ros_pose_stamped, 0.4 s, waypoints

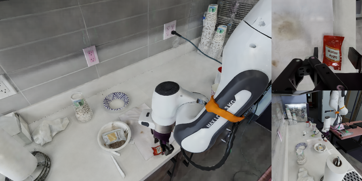R 402 284 26, 0 1 -100, -99 11 0, 57. Camera 163 513 648, 66 -36 -66, -52 -85 -6
pose: {position: {x: 0.4024, y: 0.2836, z: 0.0256}, orientation: {x: -0.668, y: 0.745, z: 0.002, w: 0.002}}
gripper: {position: 0.0572}

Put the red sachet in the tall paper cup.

pose: {position: {x: 0.4046, y: 0.2840, z: 0.0000}, orientation: {x: -0.669, y: 0.743, z: 0.002, w: 0.002}}
gripper: {position: 0.0571}
